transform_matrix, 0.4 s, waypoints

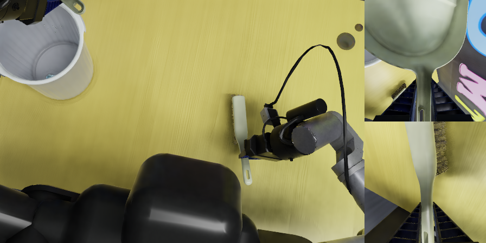R 250 -166 94, -12 48 -87, 9 -87 -49, 22. L 474 311 443, 54 -27 -80, 77 -22 60, 26. Camera 80 -23 1300, 19 4 -98, 19 -98 0
right matrix: 0.988 0.092 -0.122 0.250 0.140 -0.868 0.477 -0.166 -0.062 -0.488 -0.870 0.094; gripper: 0.022
left matrix: 0.341 0.768 0.542 0.474 0.936 -0.224 -0.271 0.311 -0.087 0.600 -0.795 0.443; gripper: 0.026

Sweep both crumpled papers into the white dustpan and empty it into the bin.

right matrix: 0.988 0.093 -0.122 0.250 0.140 -0.868 0.477 -0.166 -0.062 -0.488 -0.871 0.094; gripper: 0.000
left matrix: 0.798 0.451 0.399 0.475 0.574 -0.772 -0.275 0.200 0.184 0.449 -0.875 0.301; gripper: 0.000
